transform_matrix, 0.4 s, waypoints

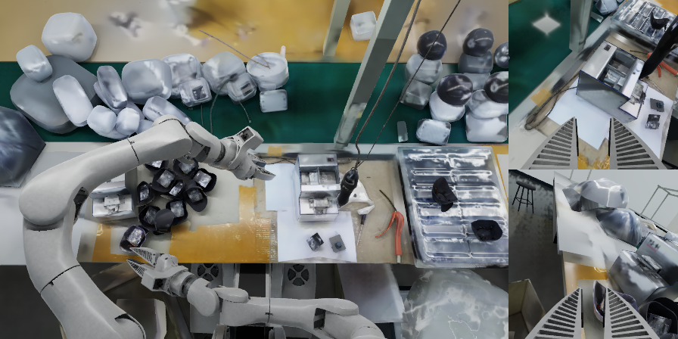R 279 380 70, 39 83 -39, 88 -23 41, 30. L 531 -26 213, 17 -55 -82, -82 -54 19, 45. Camera 73 -6 1263, 40 2 -92, 5 -100 0
right matrix: -0.252 0.884 0.393 0.279 0.504 -0.226 0.833 0.380 0.826 0.408 -0.389 0.070; gripper: 0.030
left matrix: 0.550 -0.818 0.170 0.531 -0.638 -0.543 -0.546 -0.026 0.539 0.191 -0.820 0.213; gripper: 0.045

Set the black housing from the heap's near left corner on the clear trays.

right matrix: -0.243 0.880 0.408 0.300 0.501 -0.246 0.830 0.415 0.831 0.406 -0.381 0.051; gripper: 0.029
left matrix: 0.549 -0.818 0.170 0.531 -0.638 -0.542 -0.546 -0.026 0.539 0.191 -0.820 0.213
